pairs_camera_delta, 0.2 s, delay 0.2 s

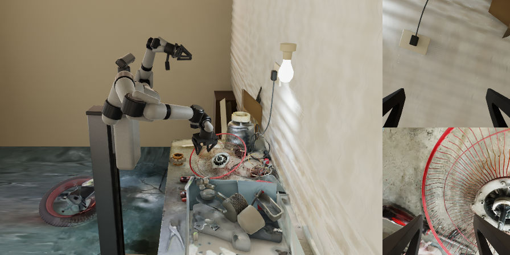R 54 110 1785, -12 80 58, 87 -20 46, 56. L -8 -369 2003, 93 37 1, 0 -4 100, 89. Camera 837, 0 -94 -34

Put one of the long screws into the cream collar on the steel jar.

R: position x=+43 y=+16 z=-41 rotation rx=+5.0 ry=+2.2 rz=+4.5 grip=-10
